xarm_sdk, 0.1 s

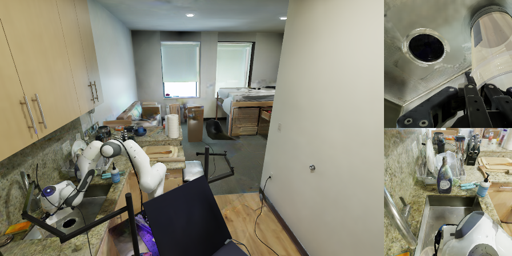R 395 566 153, 41 8 -91, -21 98 -1, 8. Camera -927 480 1156, 70 -62 -34, -66 -75 0
arm.set_servo_cartesian([395.1, 566.1, 153.2, -179.4, 24.8, -167.7])
arm.set_gripper_position(77)

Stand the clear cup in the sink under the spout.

arm.set_servo_cartesian([396.1, 574.6, 140.5, -179.6, 26.7, -167.7])
arm.set_gripper_position(0)
